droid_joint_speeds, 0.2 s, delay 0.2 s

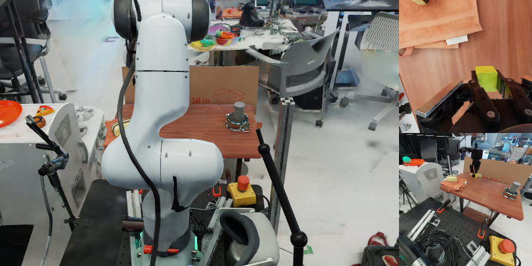R joints 4 28 5 -110 -7 137 105, 617 100 83, 0 -2 -100, 100 -1 0, 29. Camera -554 -116 845, 80 6 -60, 7 -100 0

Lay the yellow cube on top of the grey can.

[-0.16, -0.05, -0.05, 0.02, 0.04, -0.06, -0.24, 1.00]
